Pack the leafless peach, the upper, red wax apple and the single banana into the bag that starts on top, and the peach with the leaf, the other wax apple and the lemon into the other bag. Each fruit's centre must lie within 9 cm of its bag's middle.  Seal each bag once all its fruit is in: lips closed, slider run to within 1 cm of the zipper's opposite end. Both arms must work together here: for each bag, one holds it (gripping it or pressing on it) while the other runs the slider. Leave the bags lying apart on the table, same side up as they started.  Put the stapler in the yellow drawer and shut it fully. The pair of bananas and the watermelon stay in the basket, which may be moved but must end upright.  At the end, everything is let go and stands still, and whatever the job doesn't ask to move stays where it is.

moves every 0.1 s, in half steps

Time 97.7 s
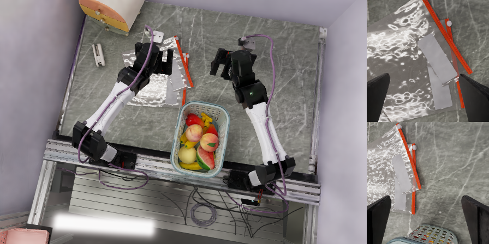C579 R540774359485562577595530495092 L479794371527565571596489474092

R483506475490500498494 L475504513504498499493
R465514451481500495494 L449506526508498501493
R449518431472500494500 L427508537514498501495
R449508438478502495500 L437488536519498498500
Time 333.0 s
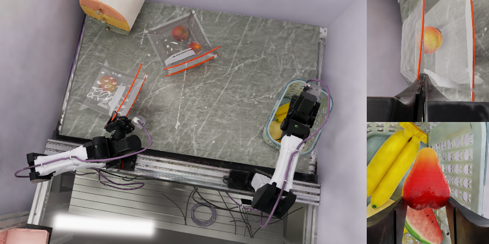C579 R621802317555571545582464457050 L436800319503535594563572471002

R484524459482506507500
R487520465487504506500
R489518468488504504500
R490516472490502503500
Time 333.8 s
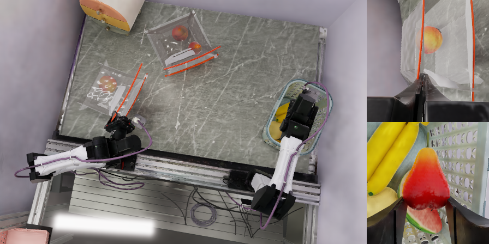C579 R620804312554575539582463457050 L436800319503535594563572471002

R500510497
R500508500
hold
hold
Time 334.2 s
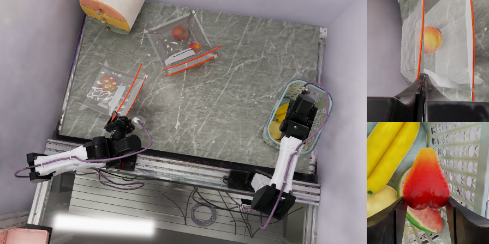C579 R619805311554575539583463458050 L436800319503535594563572471002

hold
hold
hold
hold
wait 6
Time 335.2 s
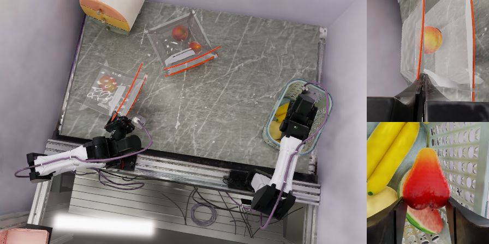C579 R619805312554575539583463457050 L436800319503535594563572471002

hold
R496464501
R493426504
R489388506
R488360507
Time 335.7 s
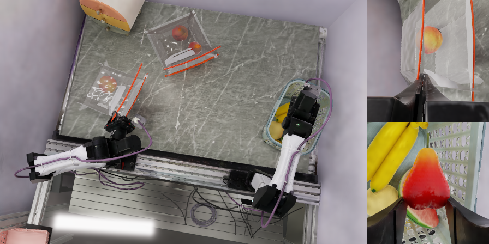C579 R619796314553574540583463458050 L436800319503535594563572471002

R437396505503492503500
R385442501498484510500
R341478501496476514500
R334478499499478514500
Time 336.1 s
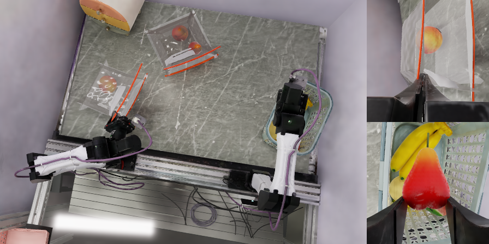C579 R601788319544576547589465472050 L436800319503535594563572471002

R344462501506484513500
R352456505509486514500
R354460508509488514500
R354468511506488513500
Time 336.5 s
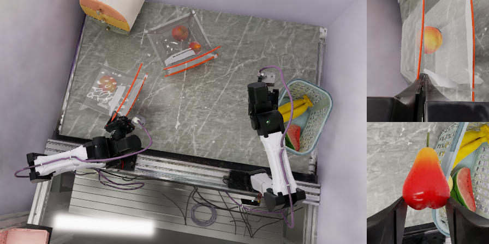C579 R574784322531577556595471488050 L436800319503535594563572471002

R354468511506486513500
R355464512507486512500
R356466514509484514500
R356468517509482514500
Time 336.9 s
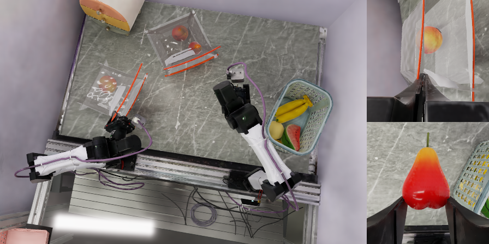C579 R548781325517578561597477502050 L436800319503535594563572471002

R360482519510476515500
R360492521511470517500
R358510523513458523500
R348520529516448529500
